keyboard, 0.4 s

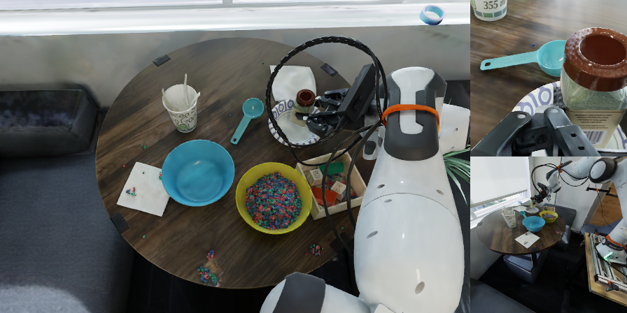R 170 684 487, -73 49 48, 53 -6 85, 43. Camera 796, 0 89 46, 100 0 0

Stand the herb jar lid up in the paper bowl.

> f21 x40
